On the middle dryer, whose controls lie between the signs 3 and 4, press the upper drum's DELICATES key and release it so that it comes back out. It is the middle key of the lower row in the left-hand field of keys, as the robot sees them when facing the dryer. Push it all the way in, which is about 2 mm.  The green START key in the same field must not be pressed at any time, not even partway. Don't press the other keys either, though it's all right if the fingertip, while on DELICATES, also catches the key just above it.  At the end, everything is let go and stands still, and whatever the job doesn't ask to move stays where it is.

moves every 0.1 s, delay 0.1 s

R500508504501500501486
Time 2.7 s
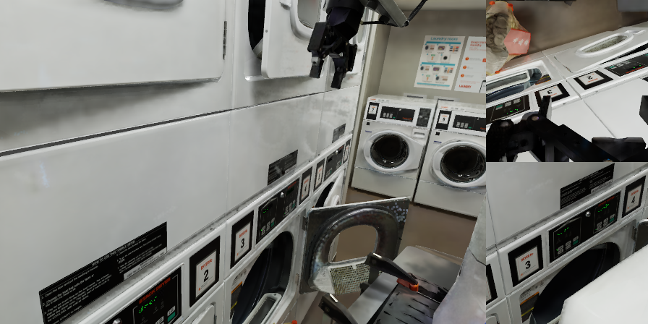C518 R543514421484597481430475433083e613433330

R499516508503499502486
R498533517506499504475
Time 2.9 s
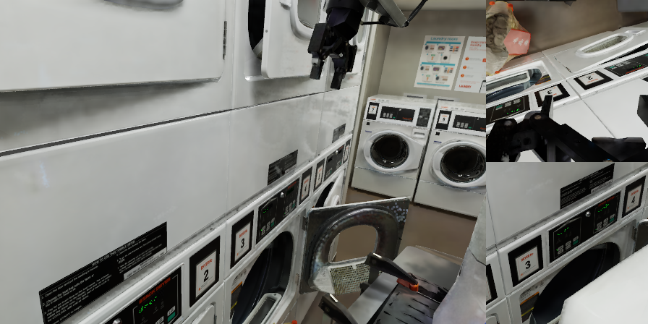C518 R543515421484597481430475433075e613432330

R498547524508498506485
R498562530511497508473
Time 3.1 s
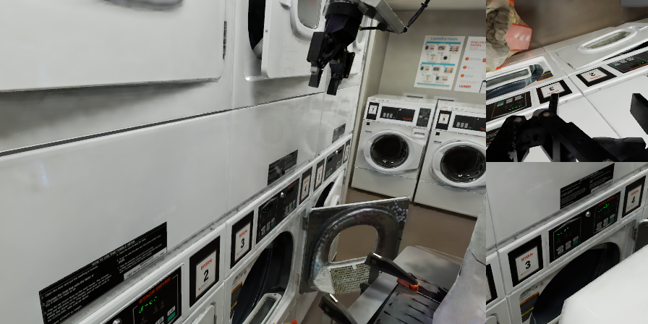C518 R543519423482597484431476432065e613432331

R498571534512496509481
R496576535513496510475
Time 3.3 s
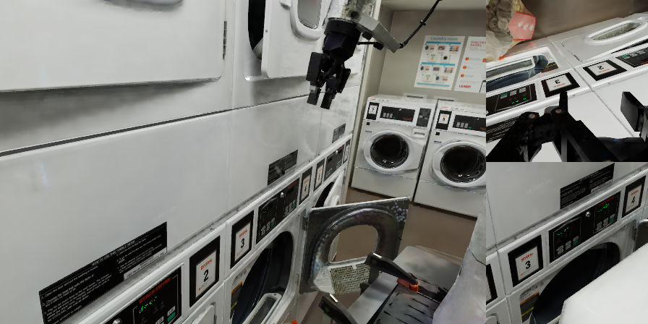C518 R543528428479597490432478430048e612432333

R495577536513496510484
R495578537514496510472
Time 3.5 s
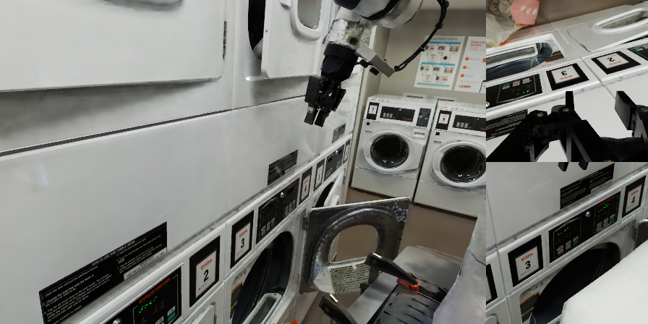C518 R542539433474596496434479428038e609431337

R495578539514496509480
R497574538513496507475
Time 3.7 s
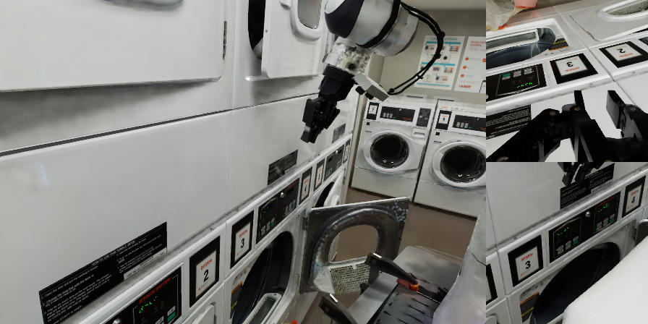C518 R541550438467594502437479425020e605431343

R500557532511497503484
R502552532511497501486
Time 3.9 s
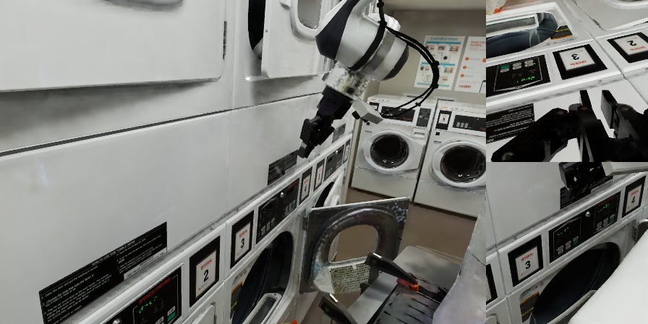C518 R540561441462592506439479424010e599431351

R500538530510497501493
R499543534511497503500
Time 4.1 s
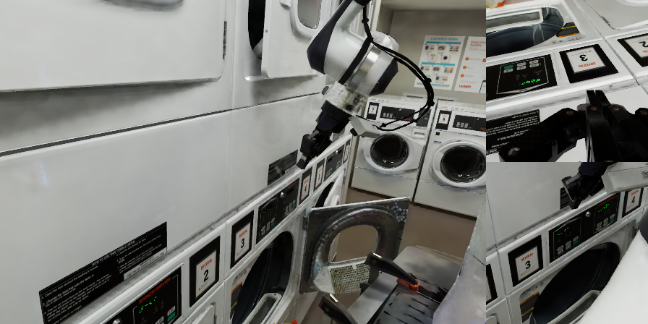C518 R540568444460591509439481423000e591432356

R500536531510497501500
R499550537511497502500
